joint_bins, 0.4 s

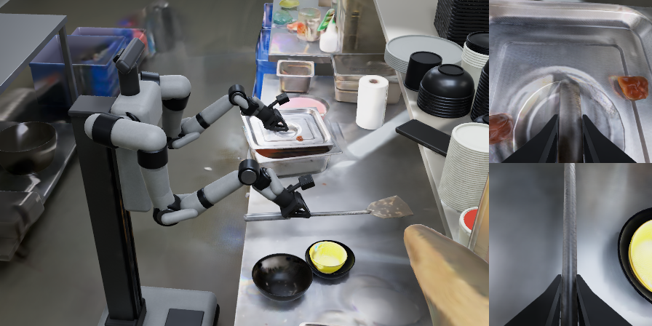R joints 3 -1 -11 -128 -11 77 -11, 590 -106 112, 73 16 -67, 21 -98 -1, 13. L joints 14 19 33 -139 33 77 7, 495 384 131, 75 20 -64, 26 -97 1, 21. Torso joints 649. Base. Camera 549 -1540 1276, -9 82 -56, 99 11 0

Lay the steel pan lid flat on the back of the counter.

128 128 128 128 128 128 128 0 121 121 130 122 117 141 119 0 128 128 128 128
